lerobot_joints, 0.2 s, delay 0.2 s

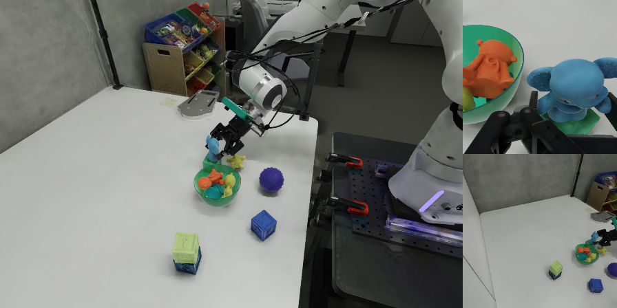R joints -50 56 29 -110 75 145 25, 610 -78 84, 54 65 -53, 78 -63 2, 69. Camera 347 554 663, 22 -73 -65, -96 -29 0
{"j1.pos": -49.9, "j2.pos": 56.4, "j3.pos": 28.5, "j4.pos": -110.0, "j5.pos": 74.8, "j6.pos": 144.7, "j7.pos": 25.0, "grip.pos": 79}

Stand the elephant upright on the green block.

{"j1.pos": -50.1, "j2.pos": 56.8, "j3.pos": 28.6, "j4.pos": -109.7, "j5.pos": 74.9, "j6.pos": 145.0, "j7.pos": 24.5, "grip.pos": 34}
